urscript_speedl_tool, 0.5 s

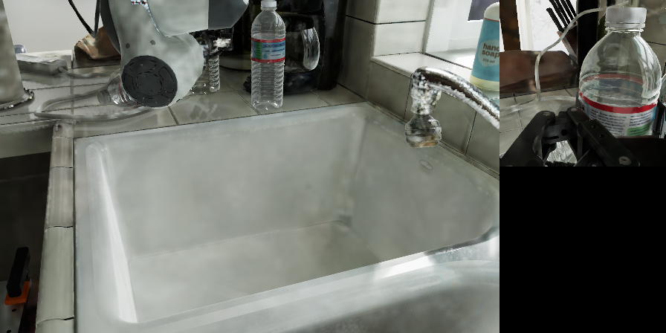R -91 171 878, 8 2 100, 100 -1 -8, 60. Camera 309, 0 46 89, 100 0 0

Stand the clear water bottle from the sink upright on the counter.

speedl(in_tool([0.000, 0.000, 0.000, 0.00, 0.00, 0.00]), a=5)
rq_move(197)
